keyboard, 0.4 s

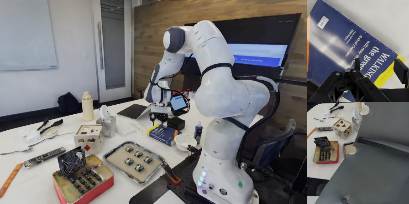R 64 550 999, -1 100 -1, -100 -1 5, 57. Camera 664, 2 35 94, 100 -6 0

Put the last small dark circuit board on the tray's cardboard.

> d33 f3 w32 e10
